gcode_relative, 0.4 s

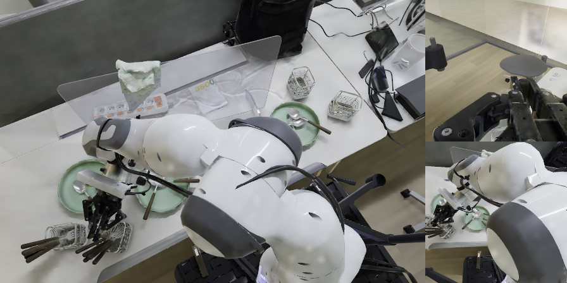R 328 449 240, -64 72 -28, 75 66 -2, 15. Camera 138 173 1039, 34 -17 -92, -45 -89 0

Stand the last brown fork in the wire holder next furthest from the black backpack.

G91 G1 X0.6 Y0.3 Z0.3 A-0.3 B0.0 C0.0 S0.0
